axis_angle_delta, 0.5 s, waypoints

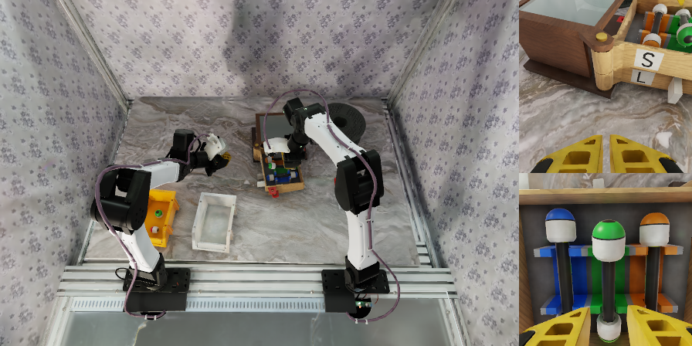R 380 -101 111, -4 26 -97, 99 13 0, 23. L 400 105 100, 41 -77 -49, -89 -45 -3, 2. Camera -138 -15 952, 49 1 -87, 1 -100 0

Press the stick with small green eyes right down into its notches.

right position: 0.2 0.2 -0.7; rotation: 0.73 -0.65 0.22 0.9
left gripper: 0.2
